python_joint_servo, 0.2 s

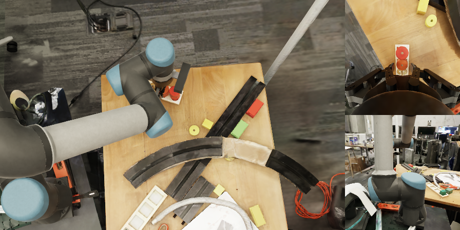R joints -162 -74 114 -130 -90 49, 452 285 67, 0 0 -100, -51 -86 0, 50. Camera 394 -101 1181, 6 25 -97, 98 -22 0
arm.servo_j([-2.833, -1.289, 1.990, -2.269, -1.569, 0.848])
arm.gripper.move(0.050)

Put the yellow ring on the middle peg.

arm.servo_j([-2.836, -1.319, 1.971, -2.224, -1.569, 0.856])
